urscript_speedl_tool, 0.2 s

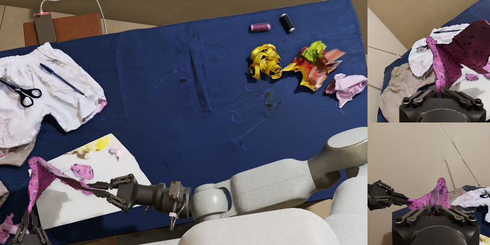R -236 1166 70, -99 9 13, 15 23 96, 9. L -380 1184 17, -25 55 80, 85 51 -9, 9. Camera 1315, 0 98 20, 100 0 0

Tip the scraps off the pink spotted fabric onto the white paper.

speedl(in_tool([0.000, -0.003, -0.002, 0.00, 0.00, 0.00]), a=5) # right
rq_move(255) # right
speedl(in_tool([0.000, 0.000, 0.000, 0.00, 0.00, 0.00]), a=5) # left
rq_move(255) # left
